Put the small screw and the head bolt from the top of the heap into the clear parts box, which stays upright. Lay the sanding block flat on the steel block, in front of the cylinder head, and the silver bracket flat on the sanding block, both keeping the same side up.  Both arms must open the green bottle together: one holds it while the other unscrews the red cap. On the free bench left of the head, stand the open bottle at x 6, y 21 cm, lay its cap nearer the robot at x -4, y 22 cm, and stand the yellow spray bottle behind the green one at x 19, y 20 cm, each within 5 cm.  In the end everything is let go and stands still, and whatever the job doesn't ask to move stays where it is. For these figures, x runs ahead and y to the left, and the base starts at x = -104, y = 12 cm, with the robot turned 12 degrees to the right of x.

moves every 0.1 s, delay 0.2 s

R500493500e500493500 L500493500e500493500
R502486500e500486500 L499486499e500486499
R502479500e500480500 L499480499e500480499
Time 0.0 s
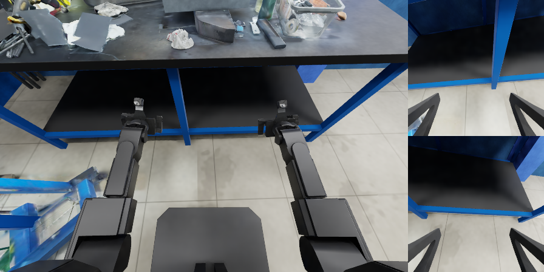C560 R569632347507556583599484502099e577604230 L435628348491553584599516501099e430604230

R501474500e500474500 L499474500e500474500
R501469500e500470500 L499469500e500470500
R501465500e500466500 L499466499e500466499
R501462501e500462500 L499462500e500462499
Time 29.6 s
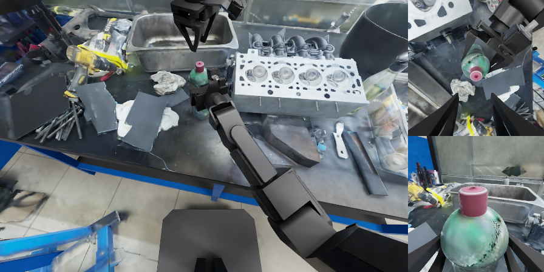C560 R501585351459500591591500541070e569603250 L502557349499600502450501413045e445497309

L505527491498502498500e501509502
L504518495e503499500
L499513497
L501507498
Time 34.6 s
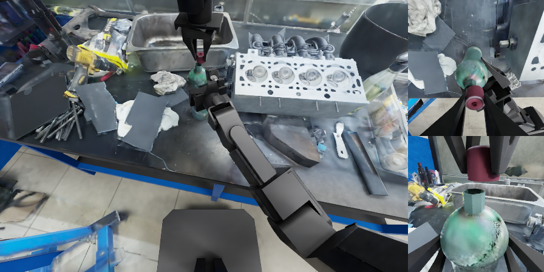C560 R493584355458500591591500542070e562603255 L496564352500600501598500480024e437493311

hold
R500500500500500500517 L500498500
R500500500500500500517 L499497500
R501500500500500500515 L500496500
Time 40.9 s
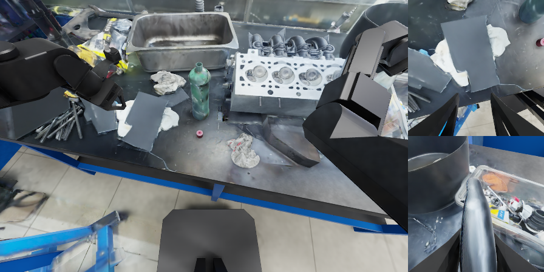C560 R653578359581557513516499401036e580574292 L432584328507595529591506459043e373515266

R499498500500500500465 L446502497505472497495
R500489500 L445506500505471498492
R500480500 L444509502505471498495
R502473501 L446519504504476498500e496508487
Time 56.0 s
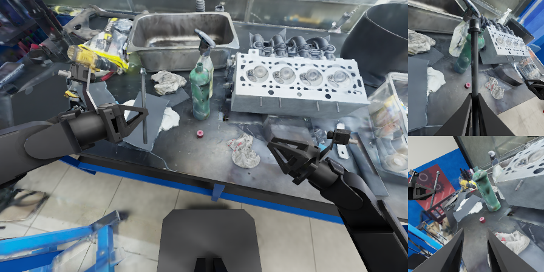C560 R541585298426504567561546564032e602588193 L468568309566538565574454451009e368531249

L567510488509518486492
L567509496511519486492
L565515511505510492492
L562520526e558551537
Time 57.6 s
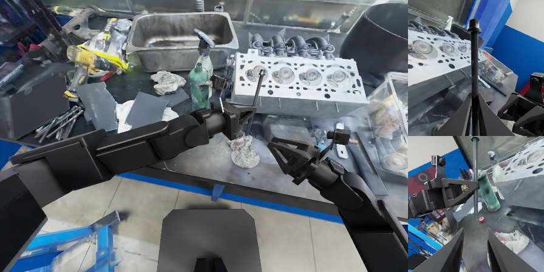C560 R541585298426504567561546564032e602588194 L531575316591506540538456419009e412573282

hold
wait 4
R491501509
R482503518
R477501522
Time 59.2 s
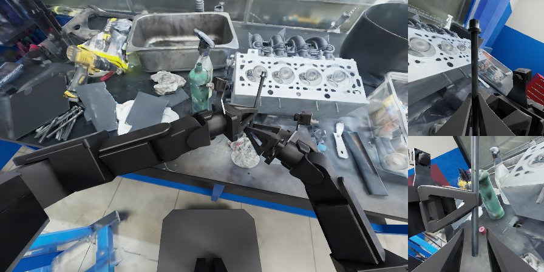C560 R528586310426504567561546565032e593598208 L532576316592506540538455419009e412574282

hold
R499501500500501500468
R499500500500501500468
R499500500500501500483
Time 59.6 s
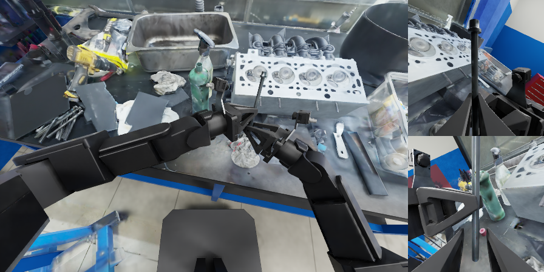C560 R527586311426504567561546565024e592598209 L532576316592506540538455419009e412574282

R499499499500500500491
R499499499500500500491
R500498499500500500491
hold
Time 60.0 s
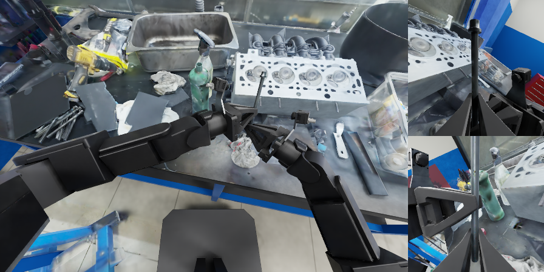C560 R527587311426504568561546564009e591599209 L532576316592506540538455419009e412574282

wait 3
L500500500500500500522
L500500500500500500522
L500500500500500500517
R500498501
R500498501
R500498501
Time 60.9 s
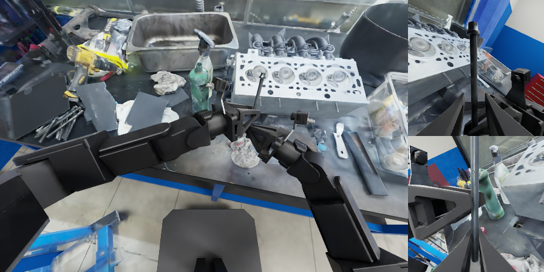C560 R527587311426505567562546564009e591599208 L532576316592506540538455419028e412574282

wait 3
L486498494
L472497488
R516494501497504498491 L451497480
R533490502493509495491 L438497479
R552481501491513493491 L435495475e441474454
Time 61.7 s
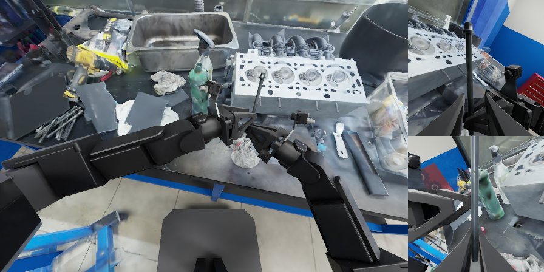C560 R528587311427506568562547563009e592598208 L526575312592505539537455419028e406573278

R563478500489514490491 L437494474e444469451
R567474500490515489491 L438494474
R566471501491516489491 L438495476
R565473502490516489491 L449497482
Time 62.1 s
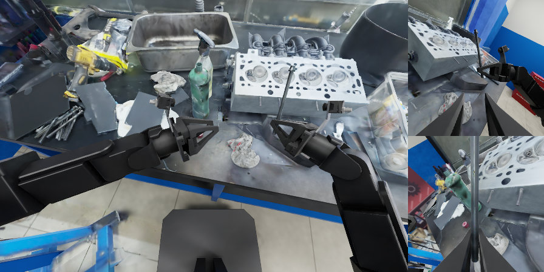C560 R549583313443527578577549540009e598595205 L502574302592504539536454419028e385563262

R565474503491515489491 L461498486
R567475506492514489491 L480497493
R569481505490513489491 L491499498
R571489506489510488491 L497498500
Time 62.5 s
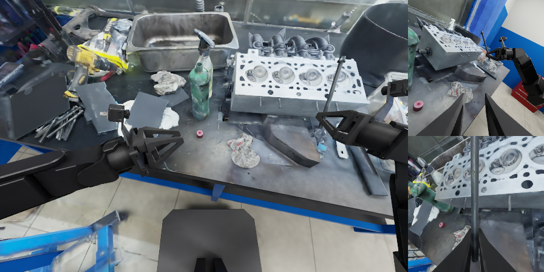C560 R576576313467549580590542511009e609588207 L485573295592505539537455419028e372547249

R575495508488507488491 L498498500
R578503507487507489491 L498498500
R580505507487509489491 L498498500
R579508504486509490491e534450501 L498498499
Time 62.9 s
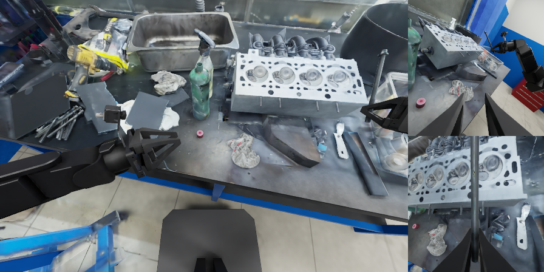C560 R602573314484566574596527496009e623575210 L484573294592506539537455419028e371546248

R579508504485508490491e534444502 L498499499
R582508501484508488491
R580507503486509490491
R579509502485509490491
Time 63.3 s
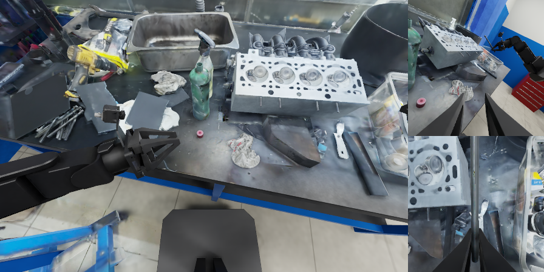C560 R630575316501579561598510485009e635557211 L483573294592506539537455419028e371545248

R580506502485508490491e520448521
R581504502486509489491e517446526
R582504501486510489491
R576516502487508490491
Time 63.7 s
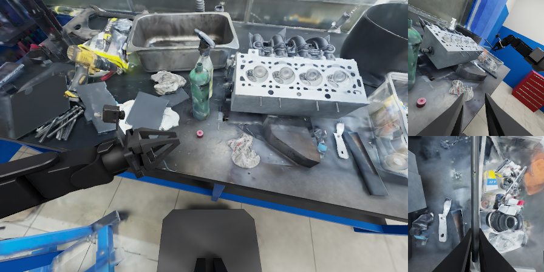C560 R658578317517588544597492478009e642541218 L483573294592506539538455419028e371545248

R574527502487508491491
R560544503489506495491
R544559506493505500491
R531557500493504501491
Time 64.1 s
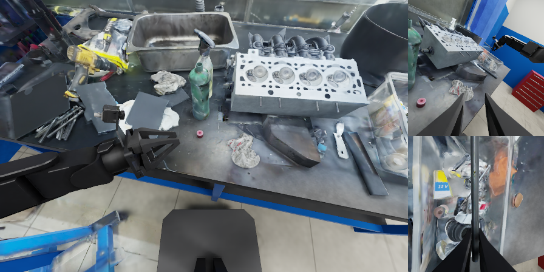C560 R685584321533590528593472477009e644534233 L483573294592506539538455419028e371545248

R525545497494505502491
R521526494497504500491
R516517491499506501491
R511517489498503500491
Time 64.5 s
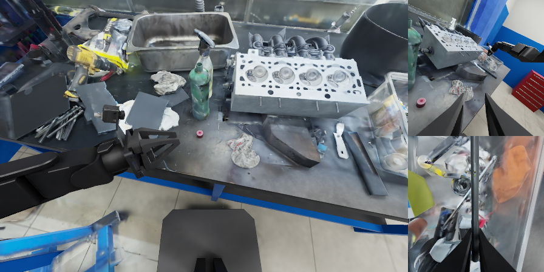C560 R693605325533592522594471480009e639542249 L483573294592506539538455419028e371545248

R507518493
R504511495
R505504494
R506498495499502499514
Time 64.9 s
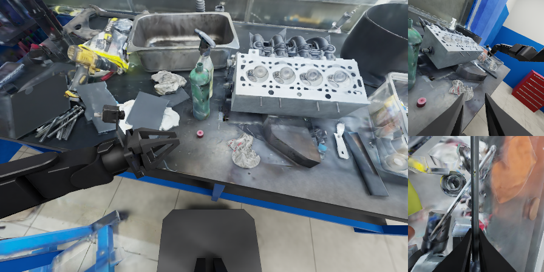C560 R696611324534592521593471478009e638543253 L483573294592506539538455419028e371545248

R506497496499502499512
R505497497500501499510
R505497496
R504500495
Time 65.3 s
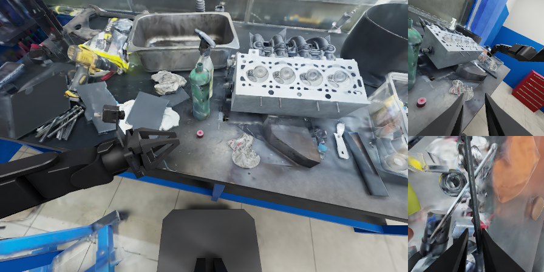C560 R696612323534592520593471477019e637543253 L483573294592506539538455419028e371545248

R503500497
R503500496
R502499497
R501499498
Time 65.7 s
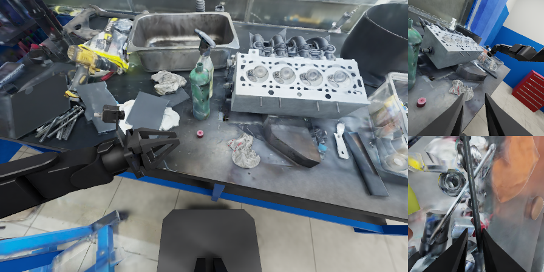C560 R696612323534592520593471477020e637543253 L483573294592506539538455419028e371545248

R501498500
hold
hold
hold
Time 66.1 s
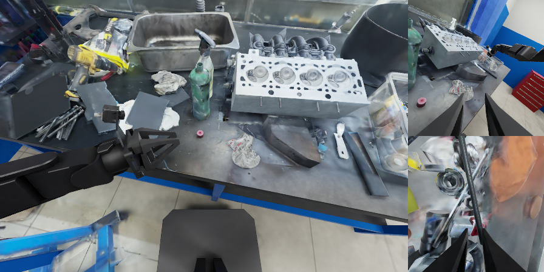C560 R697612323534592520593471476020e637543253 L483573294592506539538455419028e371545248

hold
hold
R497488501
R494476502
R489463504
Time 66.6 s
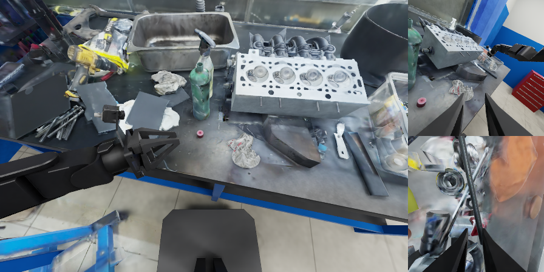C560 R697611322534592519593470476020e638543252 L483573294592506539538455419028e371545248

R486457504
R478450499502497499500
R471444494502497500500
R460454484506494499512
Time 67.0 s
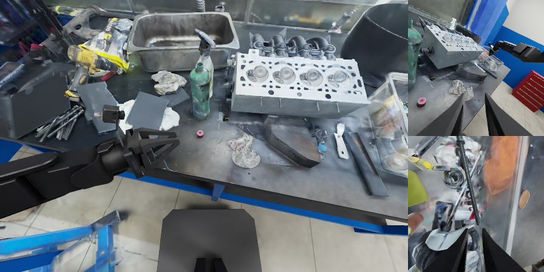C560 R693599320534593516592471474020e641539243 L483573294592506539538455419028e371545248

R459469479509494499512
R463487481502492498506
R459494486504492500513
R467494490508495502513
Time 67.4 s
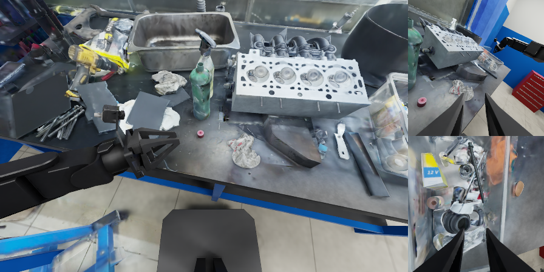C560 R682585310534591522592472473031e645528225 L483573294592506539537455419028e371545248

R457503472506495502507e489543450
R449502466512496504514e479562437
R438504463514494506513
R442506462513494503522
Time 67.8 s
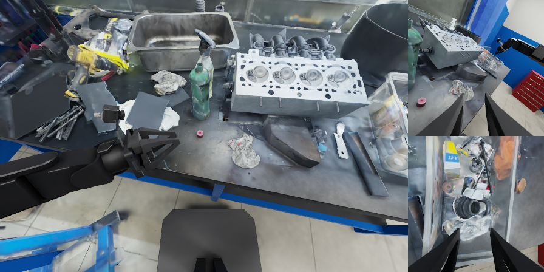C560 R669583303533589532594474476046e642532210 L483573294592506539538455419028e371545248

R444506465515493503517
R448521465520492505509
R455532466524492505500
R467547468524494507500
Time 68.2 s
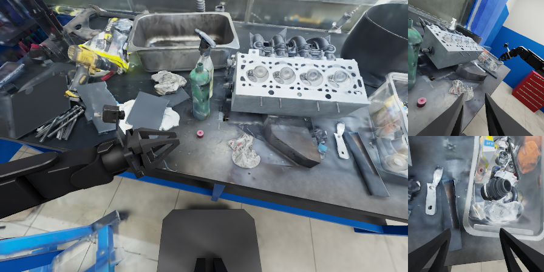C560 R650586290525584549596483480070e631550188 L483573294592506539538455419028e371545248

R476553474523494507500
R489550478515497506500
R495545480509499506500
R498525488505500504500
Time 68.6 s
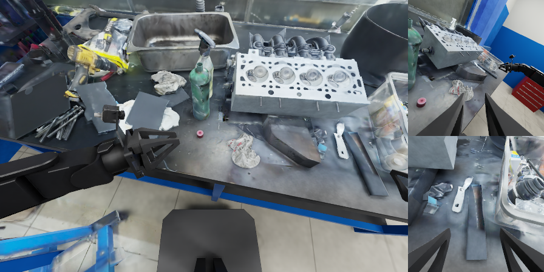C560 R633602280509555583600495492071e607564167 L483573294592506539538455419028e371545248

R503514493499502502500e492506499
R501504498
R501502499
R501502499
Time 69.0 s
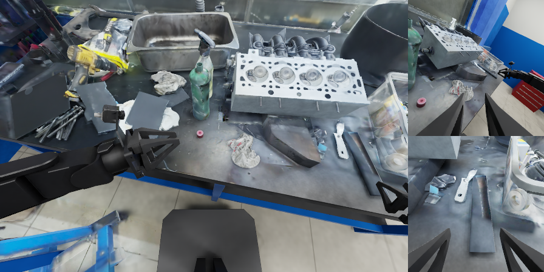C560 R632610276506550586600499494071e602566165 L483573294592506539538455419028e371545248

R501502499
hold
hold
hold
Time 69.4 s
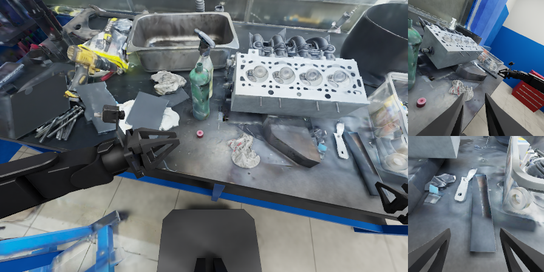C560 R632611276506550586600500493071e602567166 L483573294592506539538455419028e371545248

hold
R504507510
R507515521
R509519530
R509518531
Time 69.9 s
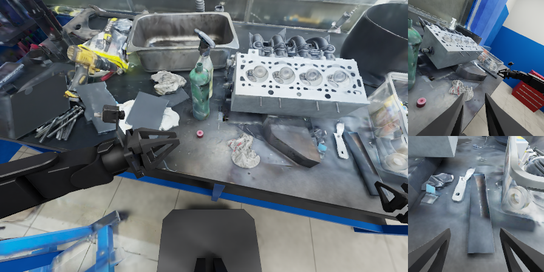C560 R633613278507550586600500492071e602569168 L483573294592506539538455419028e371545248

R508515524
R506512517
R504510514
R504508515
